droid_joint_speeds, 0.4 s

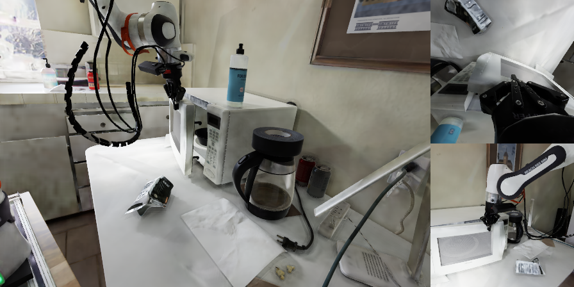R joints -16 7 32 -119 -11 135 29, 587 157 279, 16 -1 -99, 12 99 1, 0. Camera 59 -511 468, 71 60 -37, 67 -74 8

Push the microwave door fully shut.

[0.01, 0.17, -0.06, 0.21, -0.06, -0.05, -0.04, 1.00]
